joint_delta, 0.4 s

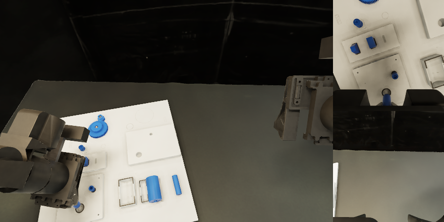R joints 1 72 70 -41 1 1, 336 -250 218, 73 -1 -68, -1 -100 0, 73. L joints -9 78 53 -52 -1 -2, 222 216 73, 23 -2 -97, -12 -99 -1, 14. Camera 131 -18 539, 59 5 -80, 3 -100 -3

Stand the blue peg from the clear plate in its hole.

L508491469536507521486
